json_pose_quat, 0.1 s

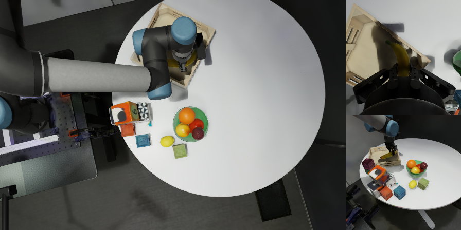R 667 86 94, 1 0 -100, -8 -100 0, 32. Camera 562 -201 990, 2 8 -100, 97 -22 0
{"arm": {"position": [0.667, 0.086, 0.094], "rotation": [0.001, 0.999, -0.039, 0.003], "gripper": 0.032}}

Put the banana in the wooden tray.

{"arm": {"position": [0.663, 0.090, 0.085], "rotation": [0.001, 0.999, -0.037, -0.002], "gripper": 0.000}}
